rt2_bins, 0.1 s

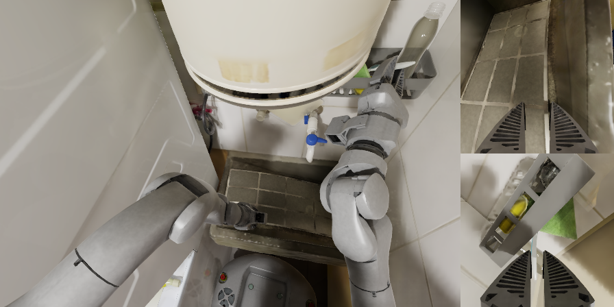R 715 -219 598, 97 -23 2, 14 66 74, 23. L 507 81 -39, 31 -17 -94, -95 -12 -29, 49. Camera 196 -46 978, 50 27 -83, 28 -95 -14

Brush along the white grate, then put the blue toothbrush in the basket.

0 123 129 128 128 128 128 204 131 129 129 128 130 122 152
